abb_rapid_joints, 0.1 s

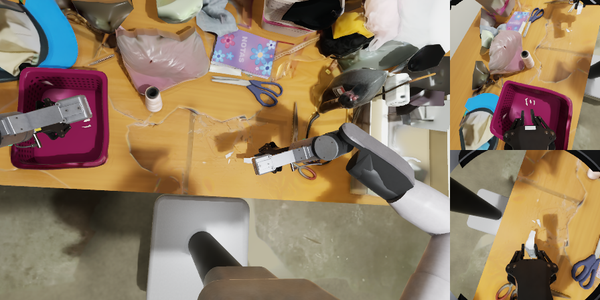R joints 69 47 -89 -102 15 29 62, 354 -73 66, -8 34 -94, 95 32 3, 25. L joints -98 94 110 -94 -25 11 -55, 413 447 148, 39 -26 -88, -88 -39 -28, 18. Camera 262 210 862, 14 -21 -97, 6 -97 22
T_ROB_R: MoveAbsJ [69.1,46.8,-88.6,-101.9,15.4,28.9,61.6], vmax, fine, tool0;
T_ROB_R: g_MoveTo 25.3;
T_ROB_L: MoveAbsJ [-98.4,93.5,110.1,-94.2,-25.3,11.0,-55.1], vmax, fine, tool0;
T_ROB_L: g_MoveTo 17.6;

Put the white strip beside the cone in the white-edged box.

T_ROB_R: MoveAbsJ [69.6,57.8,-87.3,-109.6,14.0,28.9,58.1], vmax, fine, tool0;
T_ROB_R: g_MoveTo 0.0;
T_ROB_L: g_MoveTo 18.0;
